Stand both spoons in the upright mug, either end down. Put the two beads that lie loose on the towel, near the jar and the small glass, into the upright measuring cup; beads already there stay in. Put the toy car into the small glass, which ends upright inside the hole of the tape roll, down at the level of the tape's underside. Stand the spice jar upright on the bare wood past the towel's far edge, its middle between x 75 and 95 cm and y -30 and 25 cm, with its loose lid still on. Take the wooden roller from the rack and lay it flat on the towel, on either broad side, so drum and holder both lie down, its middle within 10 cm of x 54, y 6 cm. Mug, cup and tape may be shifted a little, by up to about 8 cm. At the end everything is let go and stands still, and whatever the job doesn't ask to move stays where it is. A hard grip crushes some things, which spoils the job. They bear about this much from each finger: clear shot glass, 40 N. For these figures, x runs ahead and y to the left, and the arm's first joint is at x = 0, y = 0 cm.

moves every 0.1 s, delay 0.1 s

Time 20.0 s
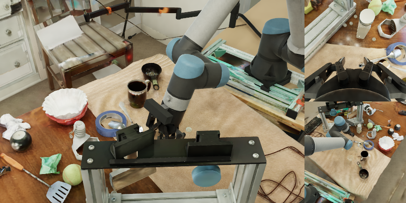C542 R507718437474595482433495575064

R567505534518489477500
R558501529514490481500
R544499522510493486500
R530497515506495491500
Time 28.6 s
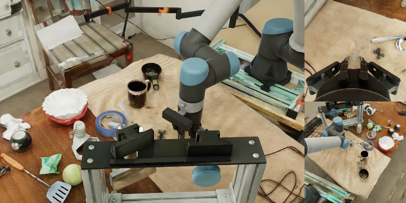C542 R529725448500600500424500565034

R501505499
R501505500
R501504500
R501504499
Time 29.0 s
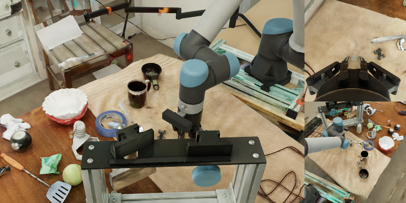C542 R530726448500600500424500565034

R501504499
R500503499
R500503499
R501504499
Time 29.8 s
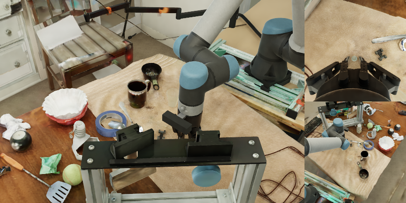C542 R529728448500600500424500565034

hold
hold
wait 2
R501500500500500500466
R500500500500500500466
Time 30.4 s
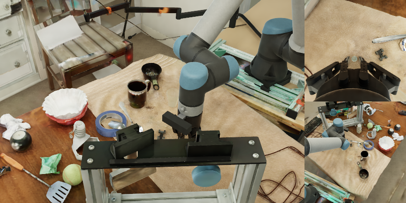C542 R530728448500600500424500565034

R500500500500500500466
hold
R500500500500500500478
R500498500500500500481
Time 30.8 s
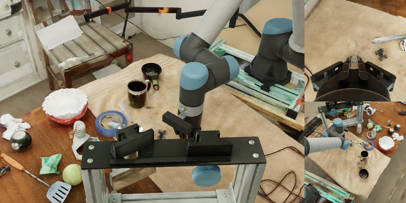C542 R530728448500600500424500565019

R500492500500500500481
R500486500500500500481
R500480500
R500475500
R499476499
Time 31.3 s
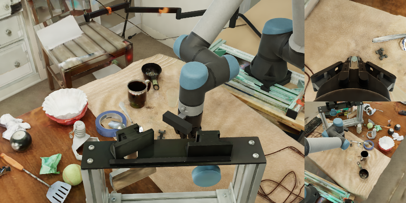C542 R530727448501600500424500565019

R498479499
R498484499
R498487499
R498489498
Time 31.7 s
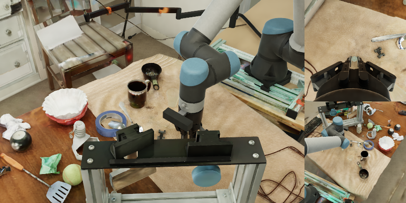C542 R530724448501600501424500565019

R497490498
R497491498
R498493499
R499496499
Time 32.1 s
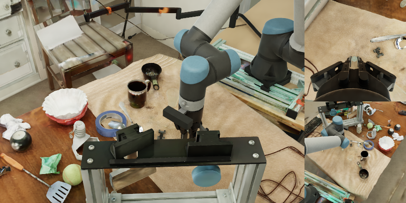C542 R530722448500600500424500565019

hold
hold
hold
hold
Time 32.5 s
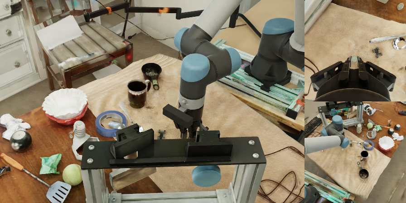C542 R530721448499600500424500565019

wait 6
R494499507
R479492525
R459481553
R437468587
R423456621
R437461604
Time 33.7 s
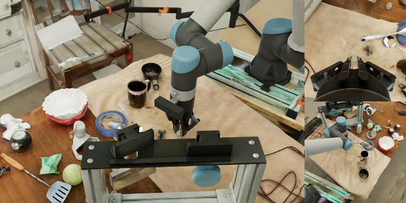C542 R519717461500600500424500565019

R437455625
R457466595
R458460617
R464455636
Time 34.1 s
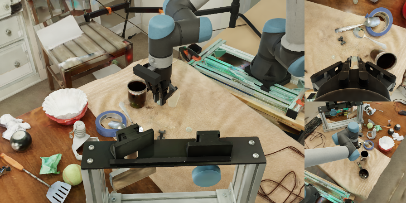C542 R505708488500600500424500565019

R473462613
R480460624
R490461622
R497463615
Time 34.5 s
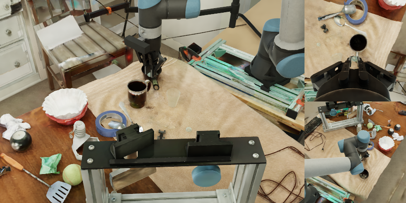C542 R498699517500600500424500565019

R501469595
R503478566
R503486540
R503491521
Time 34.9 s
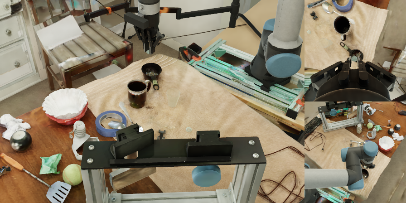C542 R497693537500600500424500565019

R502494511
R502496504
R501498500
R500500498
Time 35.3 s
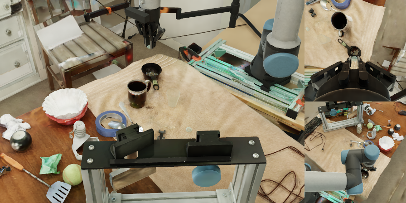C542 R498691542500600500424500565019

R500501497
R500501496
R499501497
R499501497
R499501498
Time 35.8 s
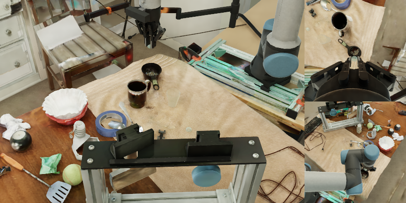C542 R498691541500600500424500565019

hold
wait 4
R500507501
R500513501
R500519501
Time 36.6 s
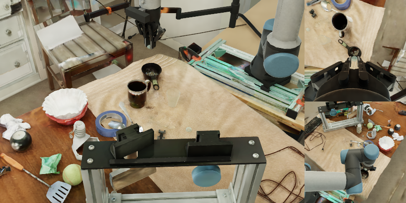C542 R498691541499600500424499565019

R501523501
R501526501
R502527501
R502527501
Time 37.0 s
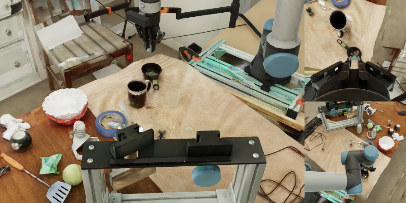C542 R498695541499600500424499565019

R502527501
R502527501
R502528501
R502528501
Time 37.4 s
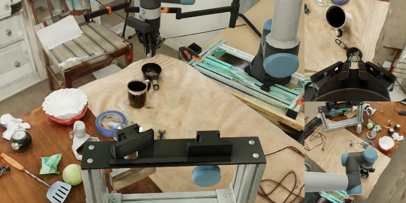C542 R498701541499600500424499565019

R502528501
R502528501
R502527501
R502527501
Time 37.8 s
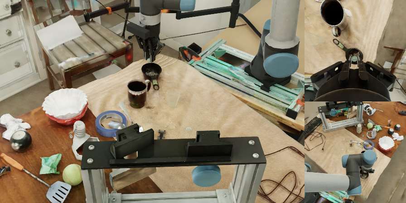C542 R498708541499600500424499565019

R502527502
R503527502
R503528502
R503528502
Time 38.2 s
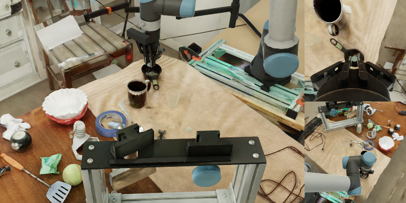C542 R498714541499600500424499565019

R502528502
R502527502
R502522502
R502518501
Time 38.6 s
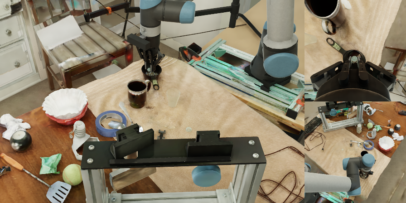C542 R498719541499600500424499565019

R502513501500500499514
R502509501500500499512
R502506501500500499512
R502504501500500499512
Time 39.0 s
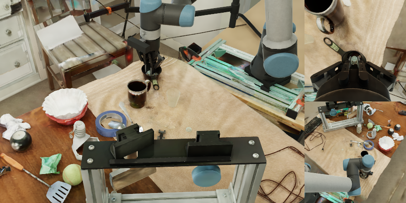C542 R498722541499600500424499565021

R502498501500500499510
R502491501
R502485501
R501479501
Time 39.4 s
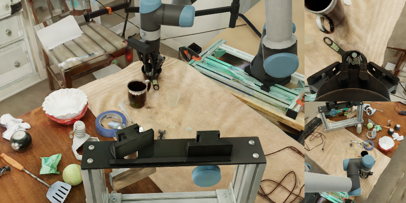C542 R499722541500600500424501565032

R500473502
R499470502
R498469502
R498473502
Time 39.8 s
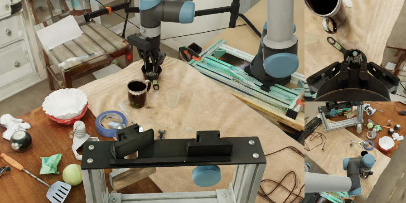C542 R499717541501600500424501565032

R498473502
R498472501
R498470501
R498469501
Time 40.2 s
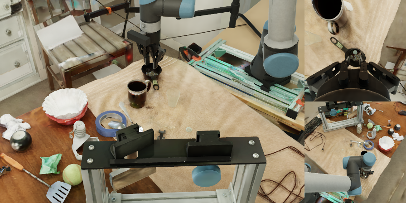C542 R499713541501600500424501565032

R498468501
R498467501
R498467501
R498472501
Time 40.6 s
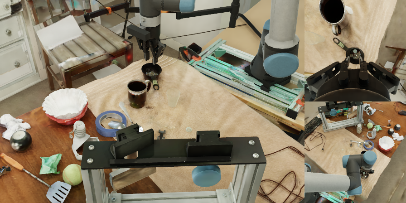C542 R499707541501600500424501565032

R499478501
R499484501
R499488501
R499490501
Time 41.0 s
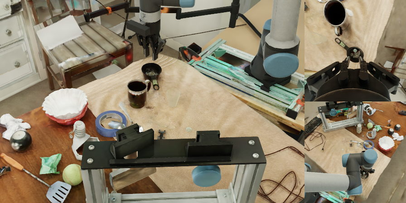C542 R499704541501600500424501565032

R499491501
R499492501
R499494501
R499496501
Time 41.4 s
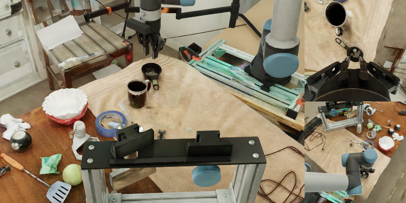C542 R499702541500600500424500565032

hold
hold
hold
R500502500
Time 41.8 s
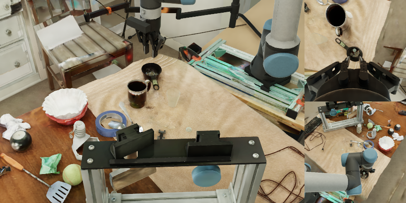C542 R499701541500600500424500565032

R500502500
R500502500
R500502500
R500502500
R500502500
R500502500
R501504491500498500500
R505508466500494500500
R512514430500487499500
R525521390500480499500
R524519402500482499500
R539523380500477499500
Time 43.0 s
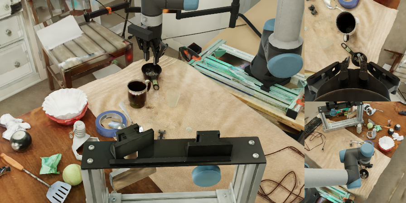C542 R501703524499600500417500556032

R555526366500474499500
R549522390500478499500
R564524382500476499500
R551519415500482499500
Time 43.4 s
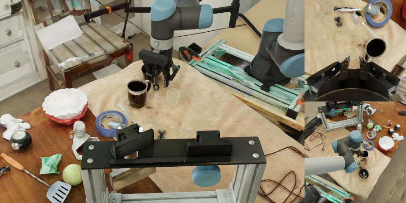C542 R510707499499600500409500541032

R562520411500481499500
R565520417500481499500
R560518429500484500500
R546514449500488500500
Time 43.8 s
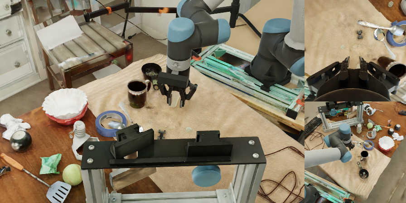C542 R523711478500600500404500526032

R531510468500493500500
R518507483500496499500
R511505492
R507504496
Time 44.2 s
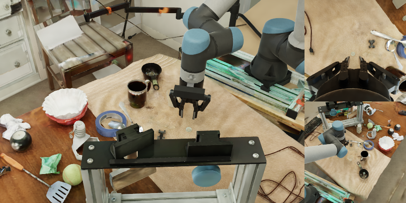C542 R531714468499600499402499519032

R505504498
R504503499
R503502499
R502501500
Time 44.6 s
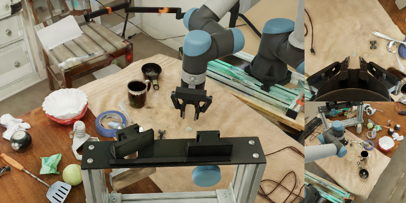C542 R533714467500600499402500518032

hold
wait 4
R498506500
R499512500
R499517500
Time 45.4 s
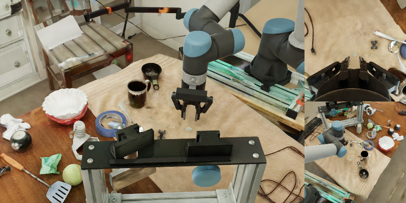C542 R533715467500600500402501518032

R499521500
R499523500
R499524500
R499525500
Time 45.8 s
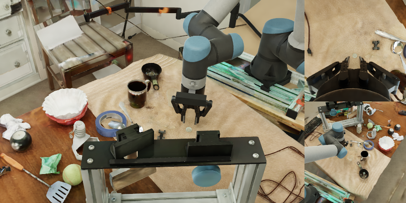C542 R533720467500600500402501518032

R499525500
R500520500
R500516500
R500512500
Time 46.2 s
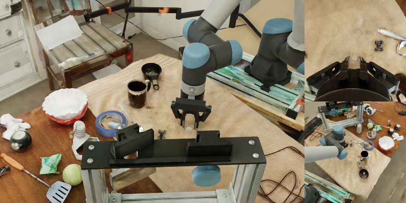C542 R533725467500600500402501518032

R499508500
R499506500
R499504500
R499502500
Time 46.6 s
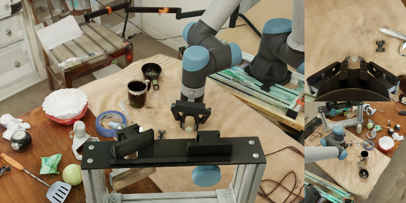C542 R533727467500600500402501518032

R499502500500500500468
R499501500500500500468
R499501500500500501468
hold
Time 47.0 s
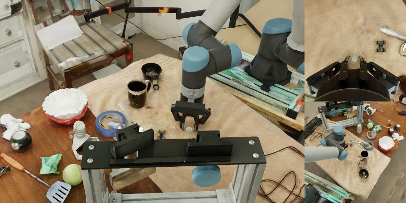C542 R533728467500600500402501518020

R500500500500500501479
R500500500500500500482
R501494500501500500482
R501488500501500500482
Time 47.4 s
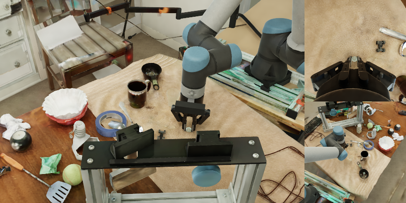C542 R533728467500600499402500518018

R501482500
R500476500
R499472499
R499473499
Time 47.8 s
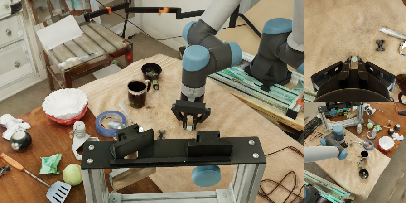C542 R533725468501600501402501518018

R499471498
R498470498
R498469498
R498468498
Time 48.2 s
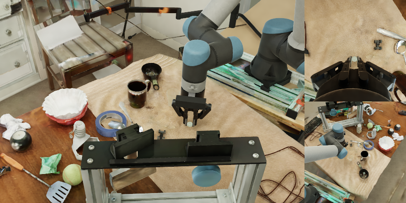C542 R533720468501600501402501518018

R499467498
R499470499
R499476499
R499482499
